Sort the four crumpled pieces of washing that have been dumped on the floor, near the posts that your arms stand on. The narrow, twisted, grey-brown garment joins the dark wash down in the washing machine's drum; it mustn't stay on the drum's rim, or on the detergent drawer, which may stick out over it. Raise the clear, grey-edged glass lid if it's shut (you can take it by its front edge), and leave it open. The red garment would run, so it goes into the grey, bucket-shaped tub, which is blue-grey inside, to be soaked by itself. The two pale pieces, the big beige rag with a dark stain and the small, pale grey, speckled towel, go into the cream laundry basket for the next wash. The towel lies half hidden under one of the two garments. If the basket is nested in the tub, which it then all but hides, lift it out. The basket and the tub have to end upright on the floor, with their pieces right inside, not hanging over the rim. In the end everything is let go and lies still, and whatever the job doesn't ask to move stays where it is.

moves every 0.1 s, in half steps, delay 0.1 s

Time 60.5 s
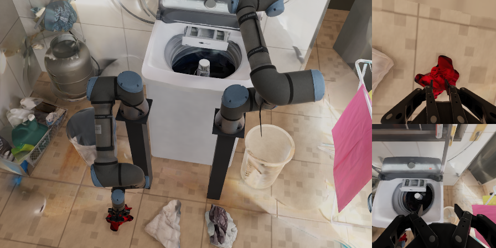C554 R597753602506588548599500487087 L410999457490600501401490504035

L502504499500508500500
hold
hold
hold
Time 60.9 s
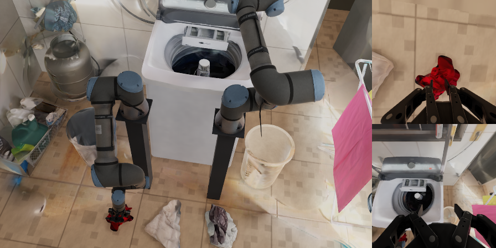C554 R597753602506588548599500487087 L410999456490600501401490508035

L501502504
L501500504
hold
hold
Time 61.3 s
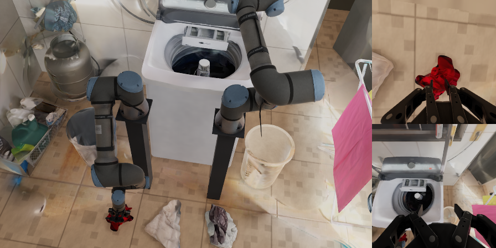C554 R597753602506588548599500487087 L410999457490600501401490508035

hold
L500502500
L500504500
L500506500
L499508498
L499508498
L499508498
L499508498
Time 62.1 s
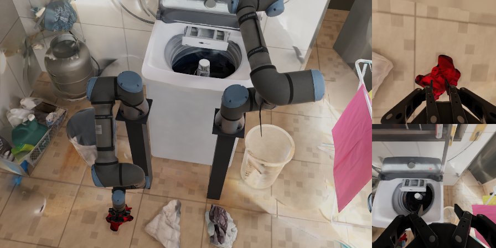C554 R597753602506588548599500487087 L410999457490600501401490508035

L499508498
L499508498
L499508498
L499510498
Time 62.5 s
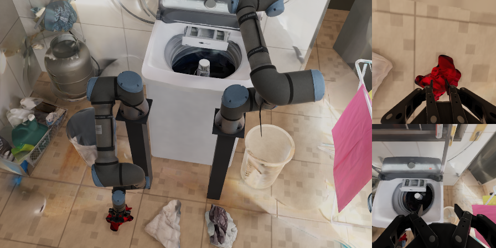C554 R597753602506588548599500487087 L410999457490600501401490508035

L499510498
L499510498
L500508500
L500508500
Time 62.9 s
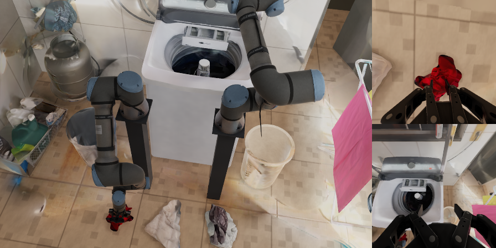C554 R597753602506588548599500487087 L410999457490600501401490508035

L500508500
L499508498
L499508498
L499508498
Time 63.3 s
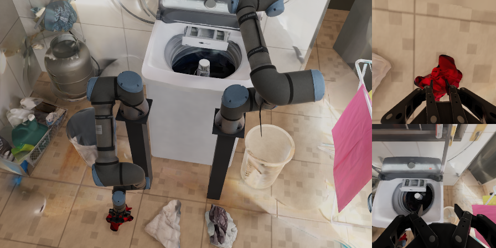C554 R597753602506588548599500487087 L410999457490600501401490508035

L499508498
L499510498
L499510498
L499510498
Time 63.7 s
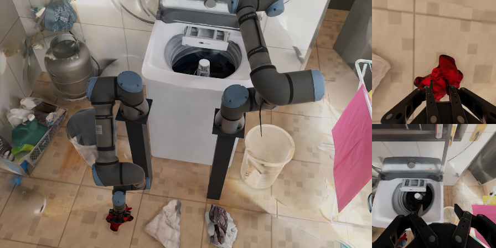C554 R597753602506588548599500487087 L410999457490600501401490508035

L499508498
L499508498
L499508498
L499508498
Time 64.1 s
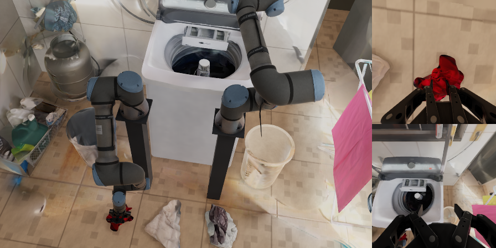C554 R597753602506588548599500487087 L410999457490600501401490508035

L499508498
L498508501
L498508501
L498510501
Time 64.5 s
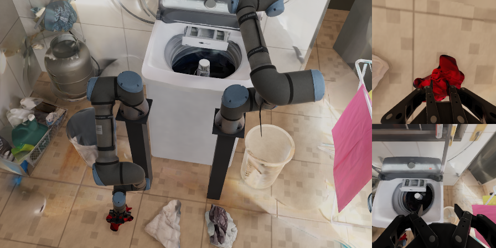C554 R597753602506588548599500487087 L410999457490600501401490508035

L500510500
L499510498
L500500500
L500500500
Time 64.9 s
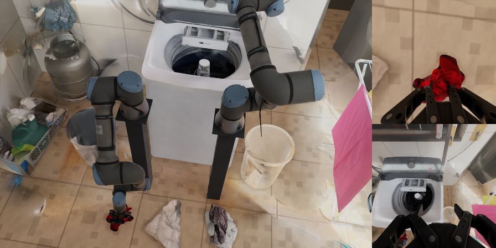C554 R597753602506588548599500487087 L410999457490600501401490508035

L500496500
L500494500
L499494498
L499494496
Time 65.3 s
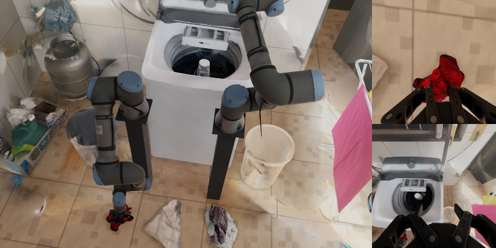C554 R597753602506588548599500487087 L410999457490600501401490508035

L499496496
L498496494
L500498494
L500498494
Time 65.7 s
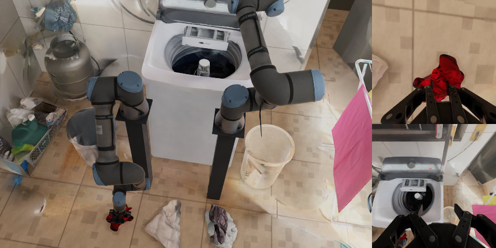C554 R597753602506588548599500487087 L410999457490600502401490508035

L501498496
L499498496
hold
hold
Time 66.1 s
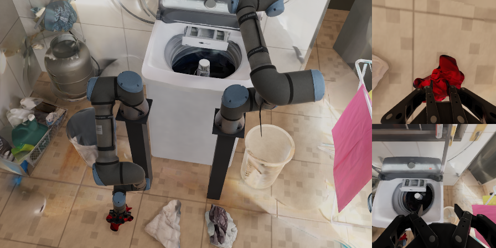C554 R597753602506588548599500487087 L410999457490600501401490508035

hold
hold
hold
hold
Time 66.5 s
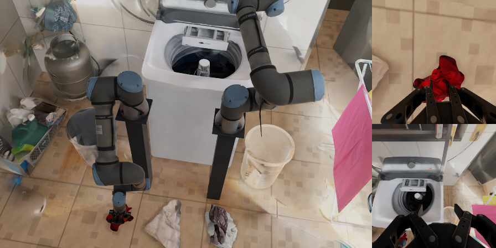C554 R597753602506588548599500487087 L410999456490600501401490508035

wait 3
L501502502500500492500
L501504502499500484500
L502506501498500478500
L502508499497500474500
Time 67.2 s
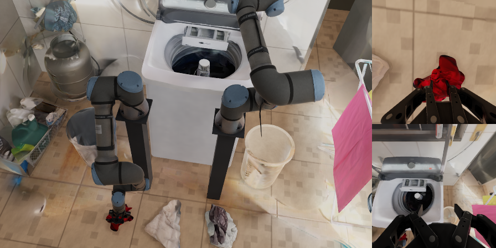C554 R597753602506588548599500487087 L410999457493600501401493508035

L501506498498500480500
L502504499498500486500
L500504500500500492500
hold
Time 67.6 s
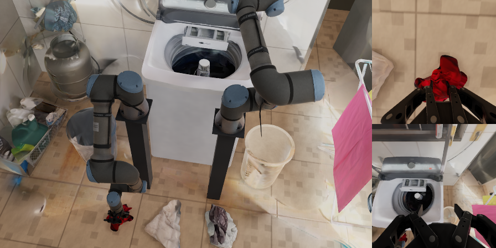C554 R597753602506588548599500487087 L410999457502600500400502508035

hold
hold
hold
hold
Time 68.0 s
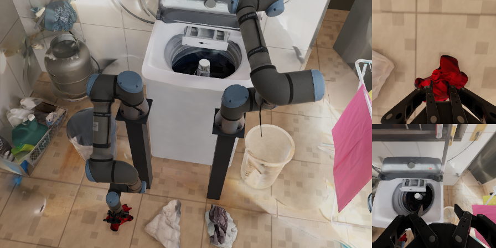C554 R597753602506588548599500487087 L410999457503600500400503508035

hold
hold
hold
hold
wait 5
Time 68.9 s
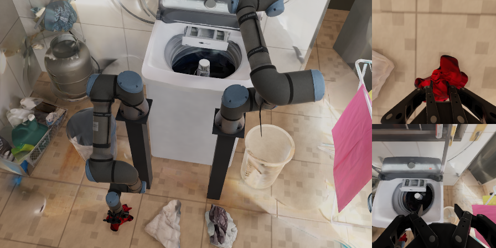C554 R597753602506588548599500487087 L410999457503600500400503508035

hold
hold
hold
hold
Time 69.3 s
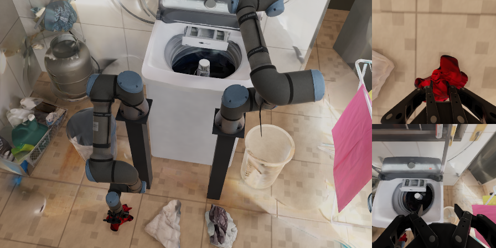C554 R597753602506588548599500487087 L410999457503600500400503508035

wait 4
L500500500500500500493
L500502500500500500493
L500502500500500500486
L500502500500500500486
L500504500500500500484
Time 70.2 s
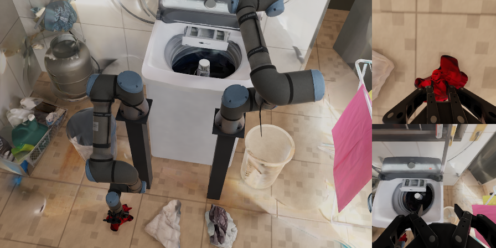C554 R597753602506588548599500487087 L410999457503600500400503508030

L500504500500500500486
L500504500500500500483
L500502500500500500486
L500502500500500500483
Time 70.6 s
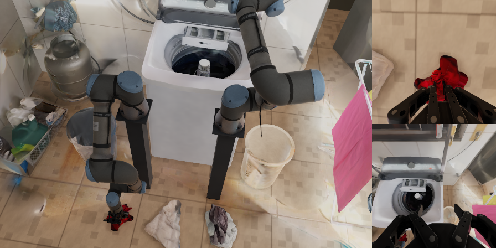C554 R597753602506588548599500487087 L410999456503600500400503508016

L500502500500500500486
L500502500500500500489
L500502500500500500491
L500502500500500500491
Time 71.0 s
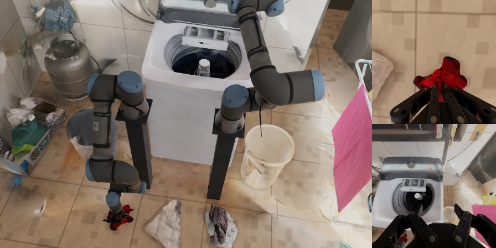C554 R597753602506588548599500487087 L410999456503600500400503508009

L500502500500500500491
hold
hold
hold
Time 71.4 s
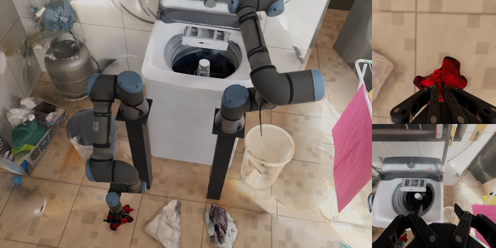C554 R597753602506588548599500487087 L410999456503600500400503508009

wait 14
L500480500
L498460501
L494430502500502500491
L490406501500504500491
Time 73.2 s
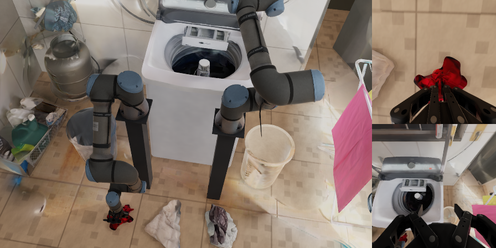C554 R597753602506588548599500487087 L410999457503600501400503508009

L492420500
L494440500
L495464497
L497480497
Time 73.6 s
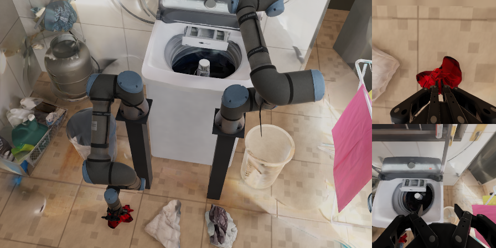C554 R597753602506588548599500487087 L409999458503600501400503509009

L498490494
L498494494
L499498496
L499498496
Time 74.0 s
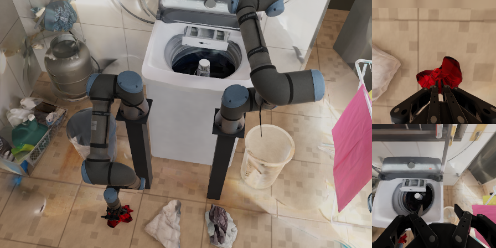C554 R597753602506588548599500487087 L409999457503600501401503510009

hold
hold
L486460515500510500492
L473416529502520499492
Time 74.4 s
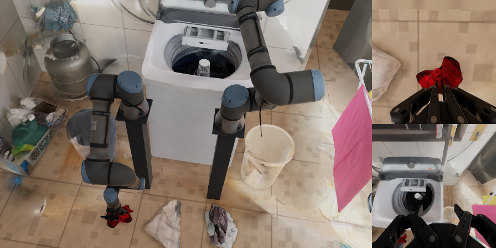C554 R597753602506588548599500487087 L409999457503600500401503510009

L454382551503534497492
L442358567503544497492
L434350582505554496492
L449384567503544497492
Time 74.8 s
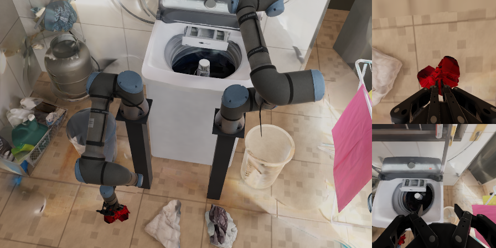C554 R597753602506588548599500487087 L404999462504600501402504522009

L447384574505546496492
L446382578505550496492
L440370588505554496492
L438358595505560496492
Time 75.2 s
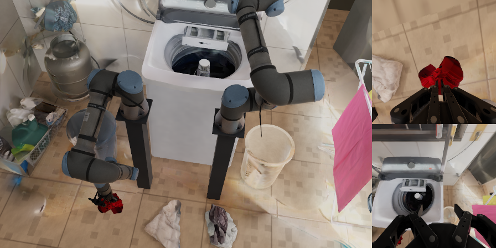C554 R597753602506588548599500487087 L397999471505600502409504541009

L453388576503546497491
L452384577503548497491
L452378579503546497491
L447366584506550498491
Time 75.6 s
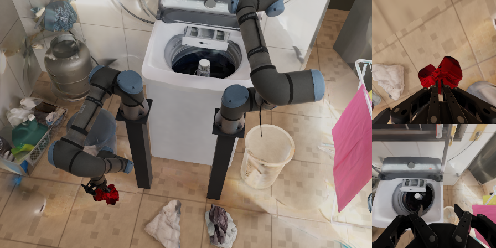C554 R597753602506588548599500487087 L390999481507600502420504560009

L443354590506554498491
L456384571504542499491
L455382574504542499491
L455378580504542499491
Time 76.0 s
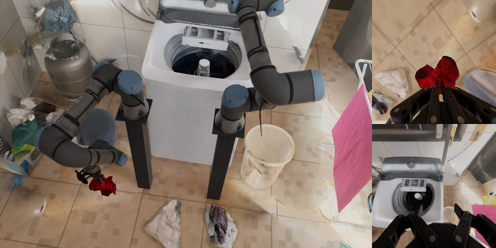C554 R597753602506588548599500487087 L384984490508600502434504575009

L449368590504546499491
L447360605505552496491
L460392585503540497491
L462392592503542497491
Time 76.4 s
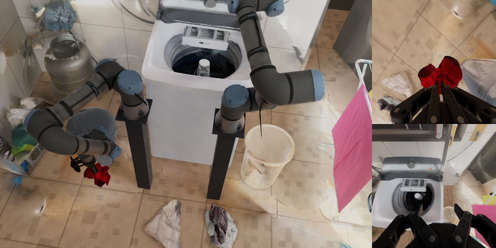C554 R597753602506588548599500487087 L378969500509600502449503586009

L465394602503546497491
L463388617503550497491
L466382633503556497491
L475410607501544498491
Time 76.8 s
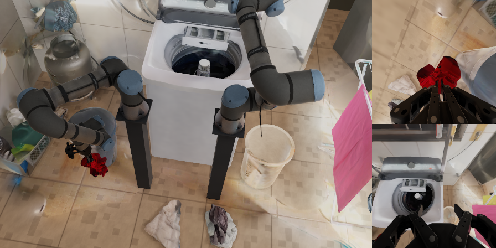C554 R597753602506588548599500487087 L373956512511599501466502594009

L479410614502546499491
L485410621502546499491
L487404635501552502491
L493396648501554504492
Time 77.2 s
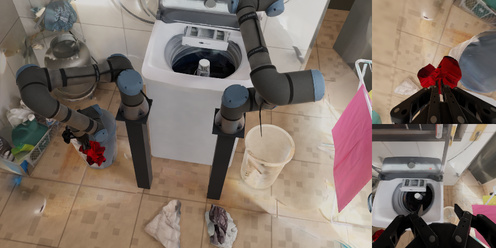C554 R597753602506588548599500487087 L370944526511599500486502599009

L497420618501542504492
L502418622500542506492
L510416626500542508492
L514408640499546511492
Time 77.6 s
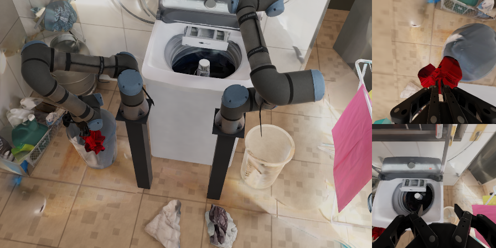C554 R597753602506588548599500487087 L369933541509600498505502600009

L519400651500548515492
L518422618500538513492
L521420621500538515492
L522416625501540516492
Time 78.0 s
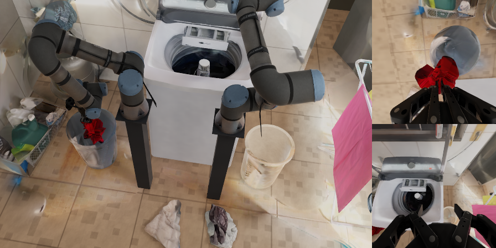C554 R597753602506588548599500487087 L370922558503600496524503597009

L523406637501546518492
L519426609503536516492
L516448577501526510492
L511470545502514506492
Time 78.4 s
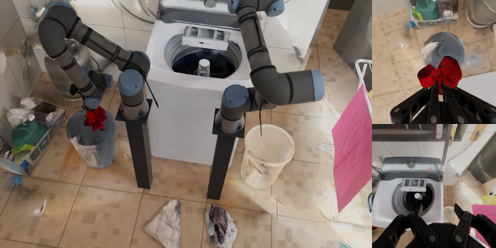C554 R597753602506588548599500487087 L372913572496600497539505592009

L506486521501508502492
L503494510
L503498503
hold
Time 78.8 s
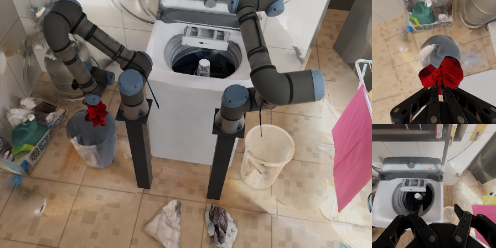C554 R597753602506588548599500487087 L373910576494600497544505590009

hold
hold
hold
hold
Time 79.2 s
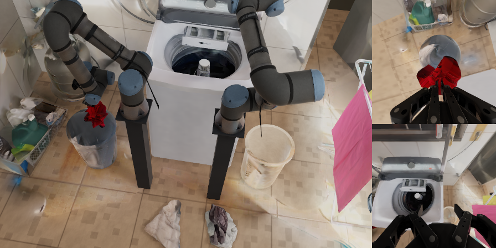C554 R597753602506588548599500487087 L374910577494600497544505590009

hold
hold
hold
hold
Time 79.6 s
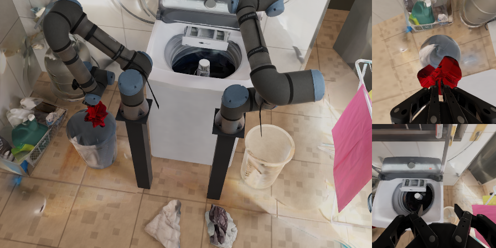C554 R597753602506588548599500487087 L373910576494600497544505590009

hold
hold
hold
hold
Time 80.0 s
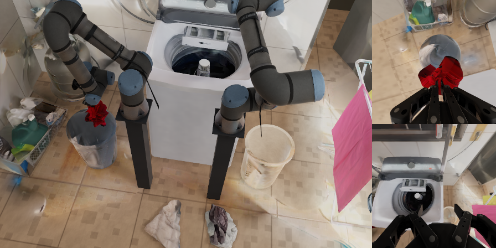C554 R597753602506588548599500487087 L374910576494600497544505590009

hold
hold
hold
hold
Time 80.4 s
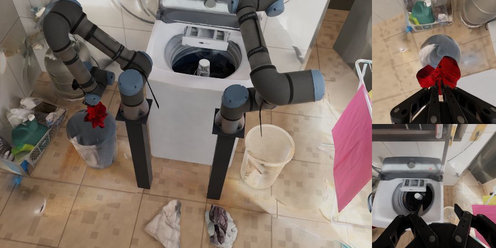C554 R597753602506588548599500487087 L374910576494600497544505590009

hold
hold
hold
hold
